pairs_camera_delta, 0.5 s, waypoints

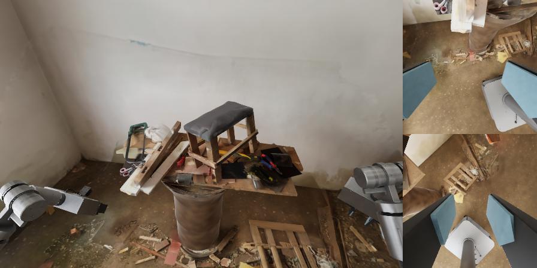R 528 272 638, 25 65 72, 65 43 -62, 40. L -394 260 697, 15 44 88, 95 16 -25, 82. Base. Camera 793, 1 -82 -57

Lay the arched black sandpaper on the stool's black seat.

R: position x=+0 y=+0 z=+0 grip=+1 | L: position x=+0 y=+0 z=+0 rotation rx=+0.0 ry=+0.0 rz=-0.1 | base forward=+24 left=-4 turn_left=+0.7
